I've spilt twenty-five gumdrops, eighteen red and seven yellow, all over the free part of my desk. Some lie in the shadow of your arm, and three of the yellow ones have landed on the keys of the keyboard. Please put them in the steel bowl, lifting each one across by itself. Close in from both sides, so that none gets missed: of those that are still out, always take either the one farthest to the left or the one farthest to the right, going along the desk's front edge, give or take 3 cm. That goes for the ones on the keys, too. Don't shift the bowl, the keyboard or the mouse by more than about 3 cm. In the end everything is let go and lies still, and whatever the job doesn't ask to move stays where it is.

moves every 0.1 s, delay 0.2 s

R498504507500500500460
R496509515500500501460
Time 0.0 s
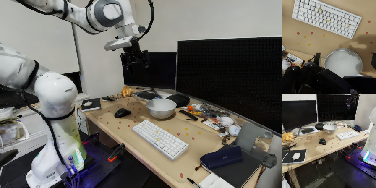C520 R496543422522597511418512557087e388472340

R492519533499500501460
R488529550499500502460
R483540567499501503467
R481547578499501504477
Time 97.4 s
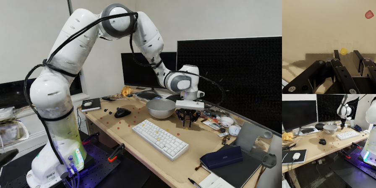C520 R562626435500600500406500535031e474488402

R500510501
R501507502
R501505502
R501505502
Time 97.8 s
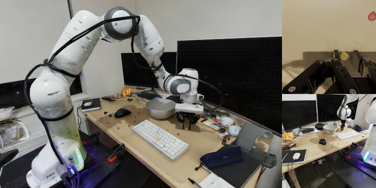C520 R561628434500600500406500535031e475490403

R501505502
R501505502
R501505502
R501504502
R501503502501499500469
R501501502501499500469
R501500502501500500473
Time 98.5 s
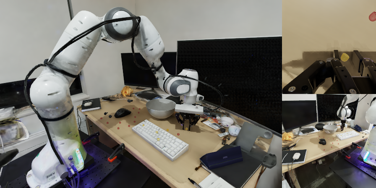C520 R561630434500600500406500535027e475490403

R501499501500500500482
R501500499500500501491
R501500499500500501491
R500500499500500501491
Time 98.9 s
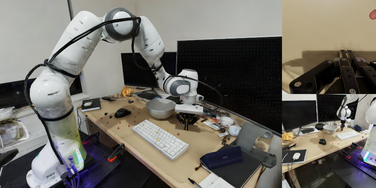C520 R561630435500600500406500534009e475490403

hold
hold
hold
hold
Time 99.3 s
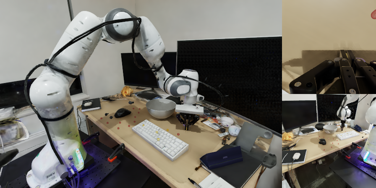C520 R562630435500600501406500534009e476491403

hold
hold
hold
hold
R499492500
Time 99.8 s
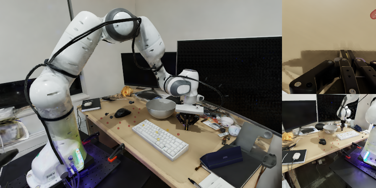C520 R562630435499600500406499534009e476491403

R498485501
R495468505
R491452509
R483433517
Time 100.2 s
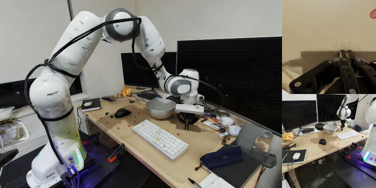C520 R562628436499600500406499534009e474489403

R476420523
R464421534
R454427541
R444451548498502499491
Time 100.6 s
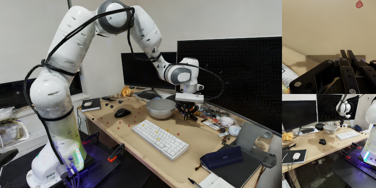C520 R560609443498600502405498533009e468482402

R439472553498503499491
R440505551498503499491
R444529548497503498491
R457548537498503498491
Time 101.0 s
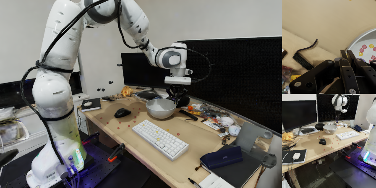C520 R542598463497600502405497532009e458476404

R470559529499503497491
R483559519499503497491
R492556511499503496491
R498543507500502496491
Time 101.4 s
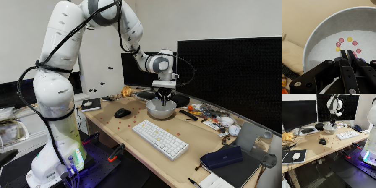C520 R531613473496600500406496533009e459479410

R500531505500502496491
R502516504500502496491
R503506504500502496491
R503501504500502496491
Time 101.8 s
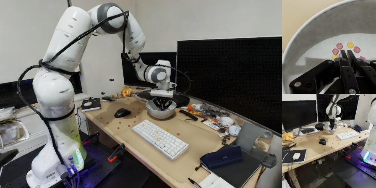C520 R530622473496600500406497533009e462483413

R503499504500502496491
R502500504500502496491
R501500502500502497491
hold
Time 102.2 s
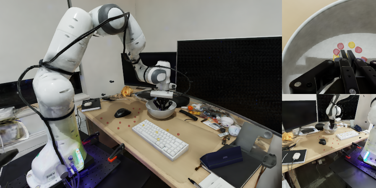C520 R531622475499600500406498534009e462483414

R500502497
R500502496
R500502496
R499501497
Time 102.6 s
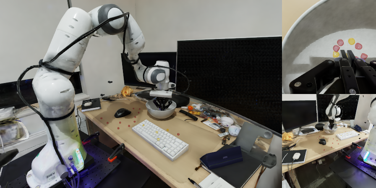C520 R531622475500600500406500535009e461483414

hold
hold
hold
hold
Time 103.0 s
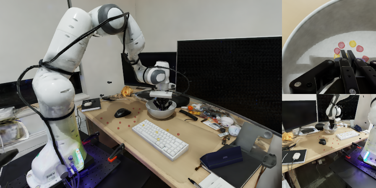C520 R531623474500600500406500535009e461483414

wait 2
R500499500500500500522
R500498500500500500522
R498490500500500500521
R496482500500500500512
R486462500
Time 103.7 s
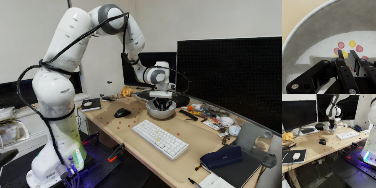C520 R531623474500600500406500535029e461483414

R475446499
R452435497
R432429495
R413439493
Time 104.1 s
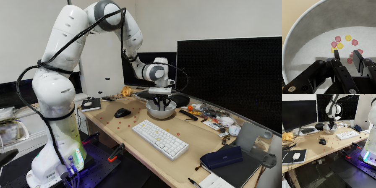C520 R526610477501600502406501534031e453476410

R401451492
R395469490
R393483489
R395495488
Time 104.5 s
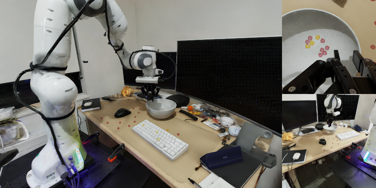C520 R504597478501600502406500534031e440467402

R399502490
R403510493
R406515494
R409522496
